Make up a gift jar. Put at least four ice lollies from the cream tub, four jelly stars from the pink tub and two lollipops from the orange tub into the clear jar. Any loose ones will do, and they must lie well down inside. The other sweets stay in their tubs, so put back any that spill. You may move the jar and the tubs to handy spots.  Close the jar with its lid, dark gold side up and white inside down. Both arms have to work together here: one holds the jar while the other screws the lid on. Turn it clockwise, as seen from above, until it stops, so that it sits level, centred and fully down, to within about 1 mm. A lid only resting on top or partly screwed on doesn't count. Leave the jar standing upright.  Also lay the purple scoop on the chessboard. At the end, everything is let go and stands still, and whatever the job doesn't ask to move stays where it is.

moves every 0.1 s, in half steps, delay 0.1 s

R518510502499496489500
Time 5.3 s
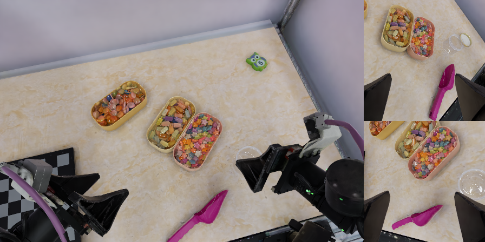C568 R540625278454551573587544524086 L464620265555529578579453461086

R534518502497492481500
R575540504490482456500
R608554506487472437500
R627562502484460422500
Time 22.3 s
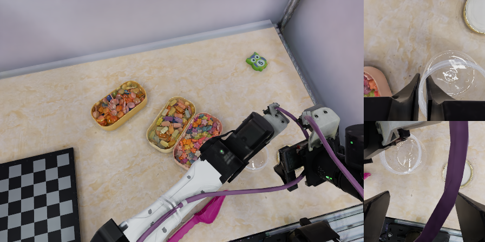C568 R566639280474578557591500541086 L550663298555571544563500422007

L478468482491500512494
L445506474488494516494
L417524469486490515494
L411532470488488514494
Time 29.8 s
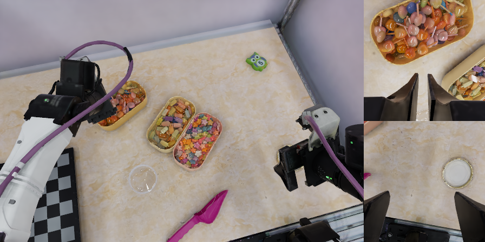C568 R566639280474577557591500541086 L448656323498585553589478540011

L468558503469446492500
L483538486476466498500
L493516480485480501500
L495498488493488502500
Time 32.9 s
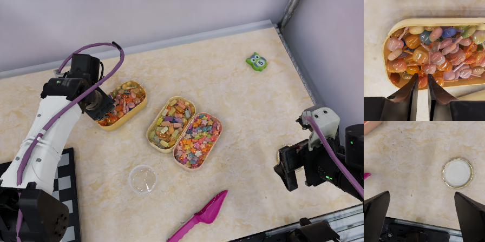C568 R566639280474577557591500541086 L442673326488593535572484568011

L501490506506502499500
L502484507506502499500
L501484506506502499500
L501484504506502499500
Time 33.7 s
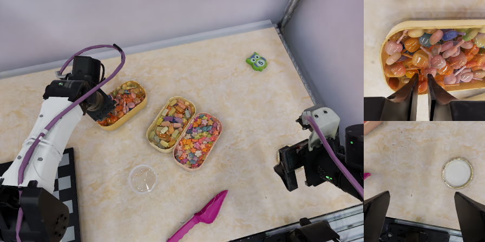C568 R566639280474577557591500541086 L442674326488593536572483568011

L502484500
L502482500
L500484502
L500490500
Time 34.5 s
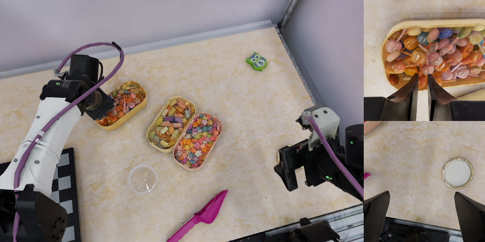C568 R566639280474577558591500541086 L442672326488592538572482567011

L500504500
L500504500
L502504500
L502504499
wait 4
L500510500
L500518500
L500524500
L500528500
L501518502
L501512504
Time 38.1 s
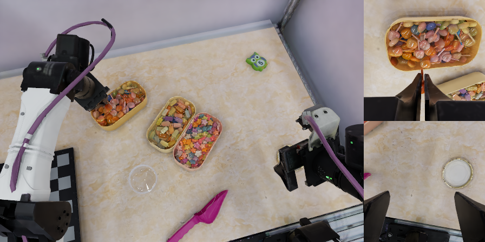C568 R566639280474577558591500541086 L442656327489591539572481566003

L497506495
L499504498
hold
hold
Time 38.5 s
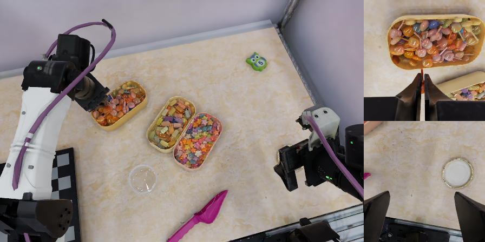C568 R566639280474577558591500541086 L442656326488592537572482567003

hold
L500496502
hold
hold
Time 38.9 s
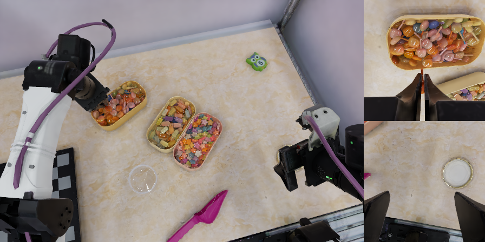C568 R566639280474577558591500541086 L442656326488592537572482567003

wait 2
L510500484501512504498
L520498468499524506498
L546496429498552510498
L573468405505578512498
L596446388512598509498
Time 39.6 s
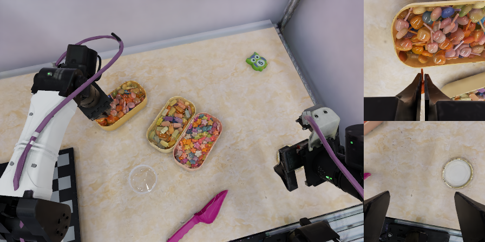C568 R566639280474577558591500541086 L444664318489595529579491561003

L605432390517608506498
L604444394515612506498
L600470389508612508498
L596490379501612511498
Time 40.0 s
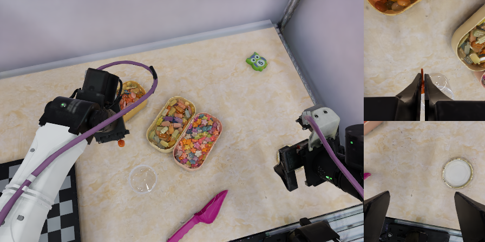C568 R566639280474577558591500541086 L459656299499594534598495517003

L595494373499612512498
L571512402501588506498
L547528435503564503498
L520526470503536497498
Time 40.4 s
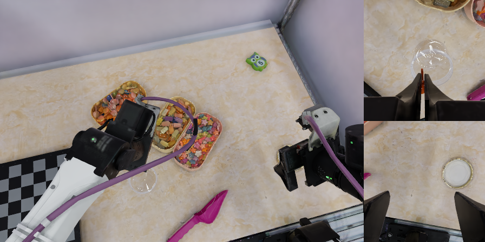C568 R566639280474577558591500541086 L473657281509595528595501468003

L508516492503520497498
L510500500506514493498
L511496499506510493498
L509498496504508493498
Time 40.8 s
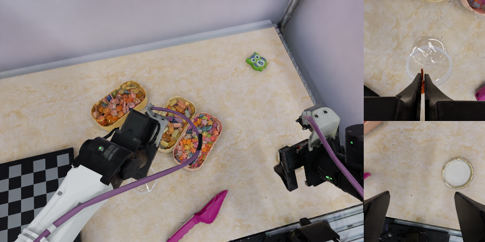C568 R566639280474577558591500541086 L473660280510596528592502460003

L508498494502508492498
L504496493501506494498
L505492495501504494498
L503492497
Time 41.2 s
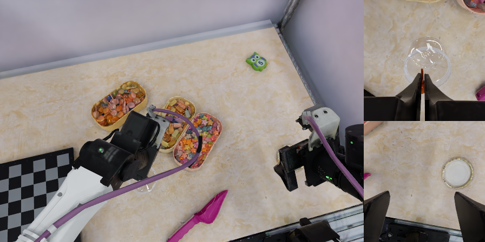C568 R566639280474577558591500541086 L474661279512595528590501457003

L502496499
hold
L498504500
L498504500
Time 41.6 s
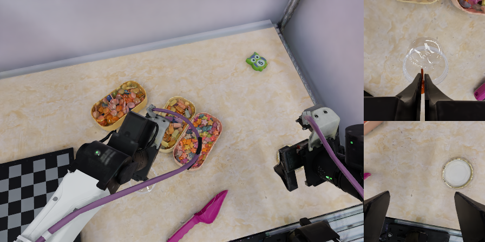C568 R566639280474577558591500541086 L475660279514595529590499456003

L498504500
L498504500
L498504500
L498504500
L498504500
L498504500
L498504500
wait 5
L499508494
L503514486500502502498
L503530486
L504540493
L507542504507502498498
L510540511509502498498
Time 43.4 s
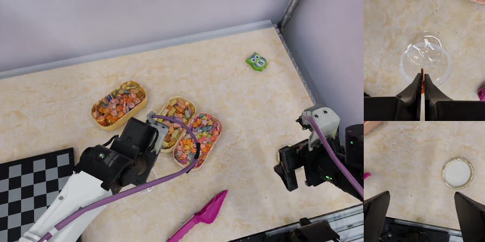C568 R566639280474577558591500541086 L473666276513596525590499456003

L511534515509502496498
L512520517509502496498
L513520515509502498498
L511520513507502498498
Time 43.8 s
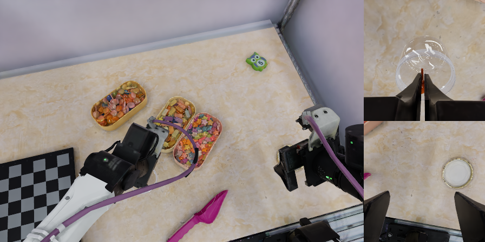C568 R566639280474577558591500541086 L473671276513596526590499456003

L508526508
L509526506
L508524508
L508522508
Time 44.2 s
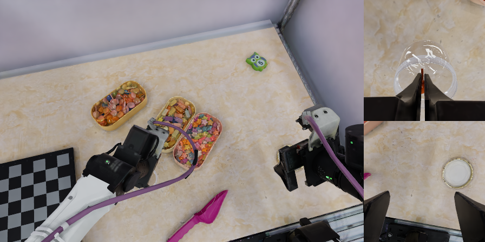C568 R566639280474577558591500541086 L474674276514595527590499457003

L508522508
L507518506502502500514
L507512506502502500510
L507508506502502500508
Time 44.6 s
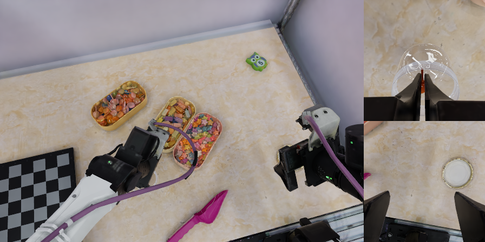C568 R566639280474577558591500541086 L474676277514595527590499457008

L507504506
L507504506
L505504505
L505504503
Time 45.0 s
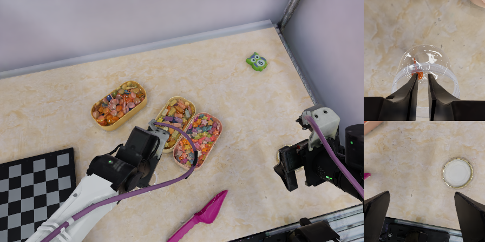C568 R566639280474577558591500541086 L474677277514595527590499457012

L505500503
L504500501
hold
hold
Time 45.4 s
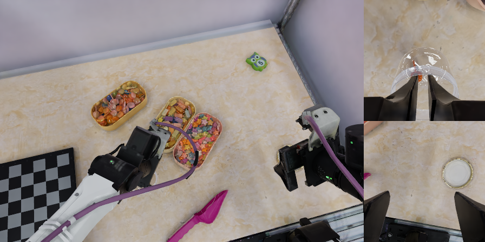C568 R566639280474577558591500541086 L475677277514595528590500456012

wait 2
L498484500
L500468500
L500428500
L500386502
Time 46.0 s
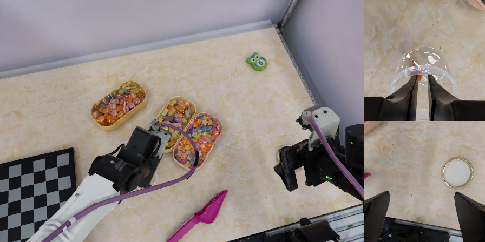C568 R566639280474577558591500541086 L474676277514595527590500456012

L501382504
L497400497502498499500
L469432527505480495500
L446448569509460490500
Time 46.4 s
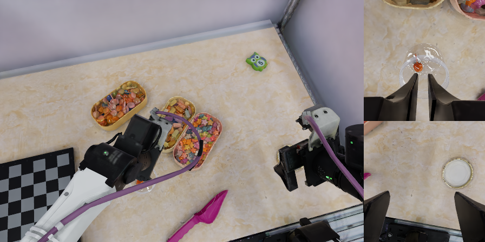C568 R566639280474577558591500541086 L476665280514595528590500456012

L428454618516442483500
L414466650519428480500
L416482658520426478500
L424486658522426479500
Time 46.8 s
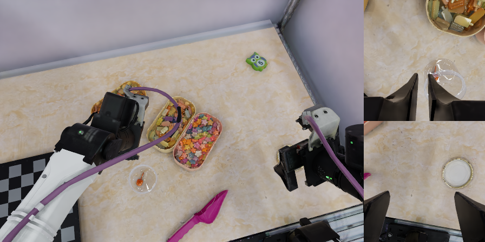C568 R566639280474577558591500541086 L465661295511592537598496479012

L427478663526426478500
L424470667529424476500
L419466670529422476500
L414468666529420476500
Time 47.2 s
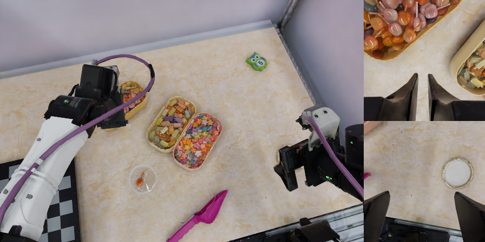C568 R566639280474577558591500541086 L455662318505588547599489512012

L425490638524430479500
L433514605516440483500
L455512557509460488500
L473494535510474492500
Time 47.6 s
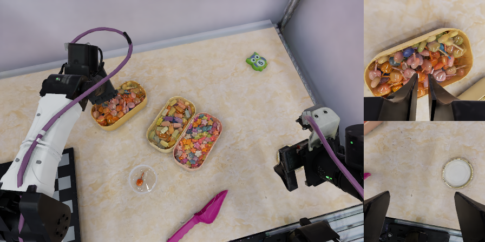C568 R566639280474577558591500541086 L445665339496583555590479539012

L481474518510484494500
L482462516511488497500
L482462516511490499500
L482462516511490499500
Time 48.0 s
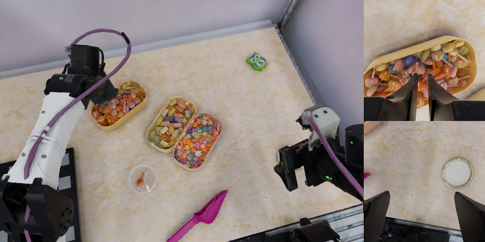C568 R566639280474577558591500541086 L445668340494584554587478544012

L482464514511492499500
L485472511508494500500
L490480506506496499500
L497482503
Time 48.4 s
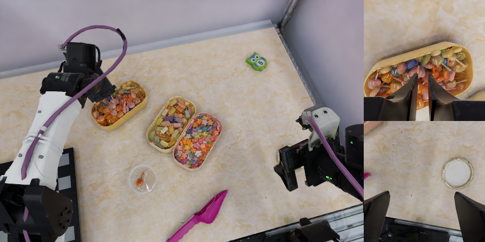C568 R566639280474577558591500541086 L442666342493583556585476547012

L503482503
L504482501
L502484499
L502486499
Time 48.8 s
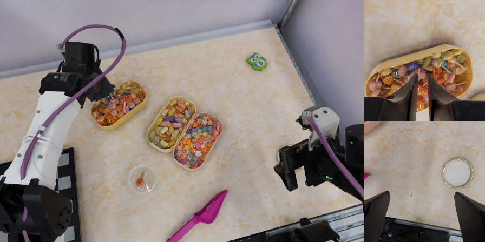C568 R566639280474577558591500541086 L442665342492582557585475547012

L502490499
L503498497
L503506497
L503512495
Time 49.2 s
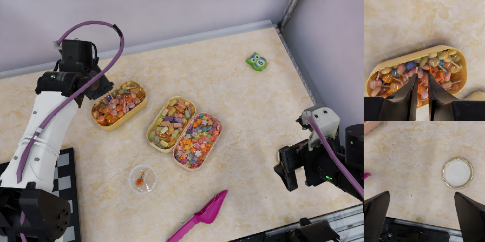C568 R566639280474577558591500541086 L442662343492580559585474546012

L503514495
L503514495
L503512495
L503510497
L500508498
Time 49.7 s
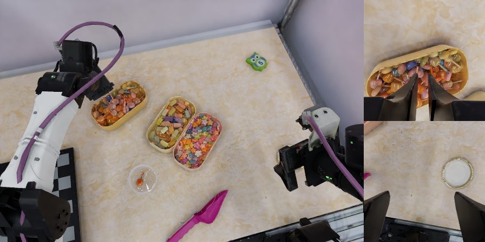C568 R566639280474577558591500541086 L442663342492581559585474547012

L500506498
L500506498
L503510497
L505512497
L505516497
L501514502
L501512504
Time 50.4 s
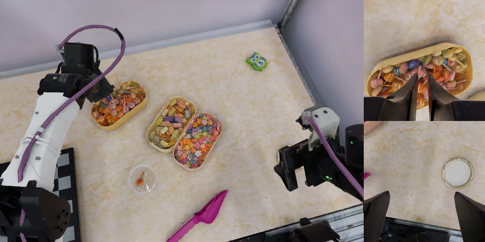C568 R566639280474577558591500541086 L442665341492582557585475547012

L501510506
L502506509
L502504509
L502504509
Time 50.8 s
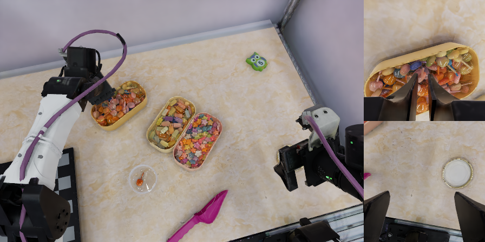C568 R566639280474577558591500541086 L442669341492583556585476547012

L502504509
L502504509
L502498509
L502492507
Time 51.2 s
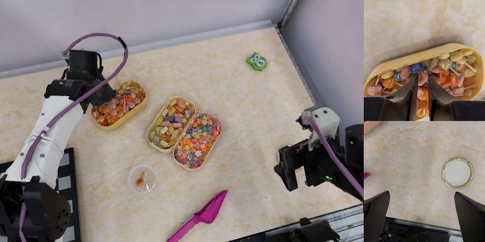C568 R566639280474577558591500541086 L442672341492583556585476547012

L502488507
L501488506
L501488506
L501488504
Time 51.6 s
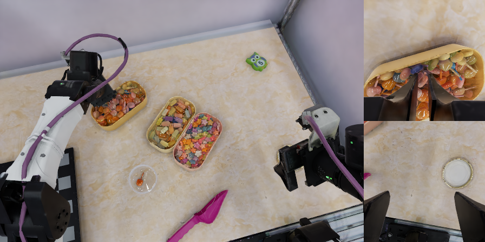C568 R566639280474577558591500541086 L442672341492582556585476547012

L501488504
L501490502
L501490502
L501492502
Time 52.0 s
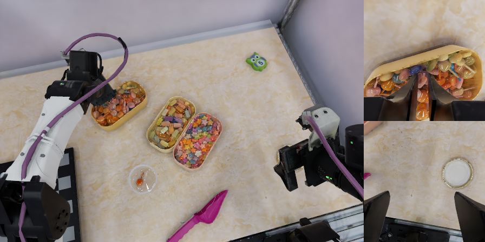C568 R566639280474577558591500541086 L442671342492582557585475547012

L500496500
L500498500
hold
L502508500
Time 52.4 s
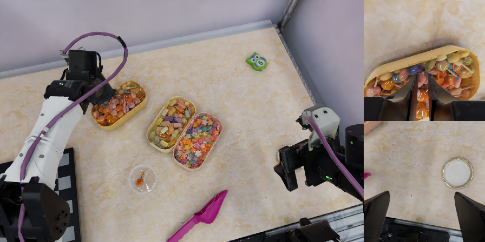C568 R566639280474577558591500541086 L442670342492581558585475547012

L500516500
L500520500
L500524498
L500516500
L500514500
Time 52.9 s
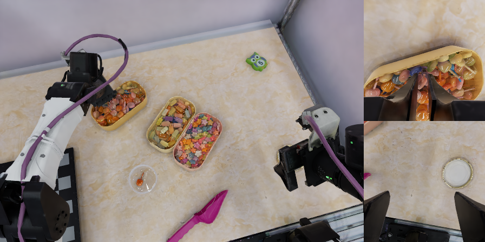C568 R566639280474577558591500541086 L442672342492581558585475547012

L500512500
L500512498
L500514498496500501488
L500514498496500501488
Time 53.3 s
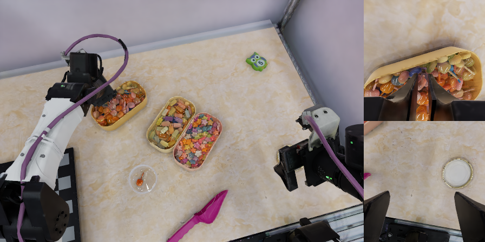C568 R566639280474577558591500541086 L442672342492580559585474547009

L500512498496500501494
L500512498
L500512498
L500512498
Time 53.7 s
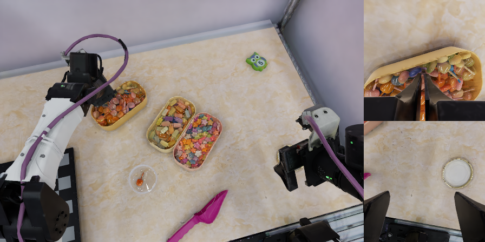C568 R566639280474577558591500541086 L442672342492581559585474547003

L500492498
L500470500
L501436502
L502418500
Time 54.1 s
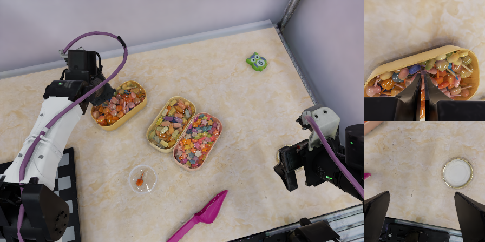C568 R566639280474577558591500541086 L442668342492580559585474547003

L501434494
L499464485489500501497
L499508479485500501498
L501536480483500502498
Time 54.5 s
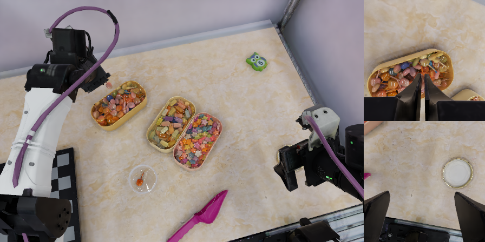C568 R566639280474577558591500541086 L442651345492577563585471545003

L500542484485500501498
L500538492489500501498
L501534494492500500498
L501534496492500500498
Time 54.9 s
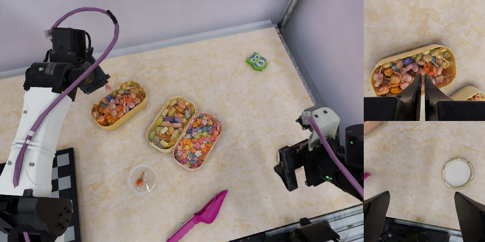C568 R566639280474577558591500541086 L442652343492579561585473546003

L501532496492500500498
L501528496494500501498
L501516496
hold
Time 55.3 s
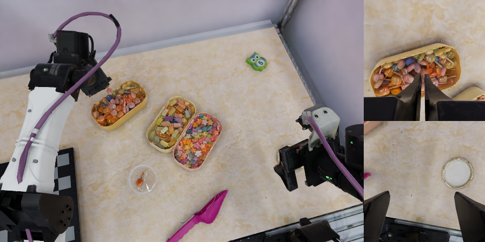C568 R566639280474577558591500541086 L442657342492581558585475547003

L501490502
L501488504
L499488504
L499488504
L499488504
L499490504
L499490504
L499490504
L499490504
L499490504
L500490502
L500490502
L500490502
L500492502
L500492502
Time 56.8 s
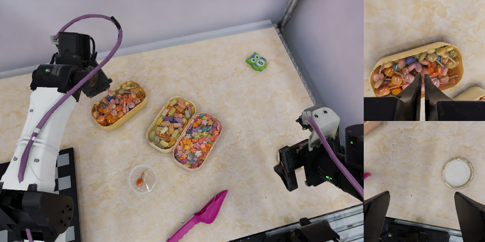C568 R566639280474577558591500541086 L442658342492582557585475547003

L500492500
L500492500
L500494500
L509494482498508501498
L519494464495516503498
L540494419489536510498
L563488386488552514498
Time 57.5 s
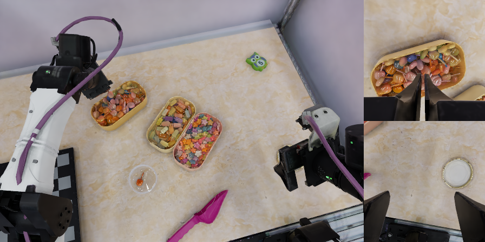C568 R566639280474577558591500541086 L442658339492583556586477546003

L581484365488566516498
L589478363488574514498
L587488365486576513498
L582506361482576516498
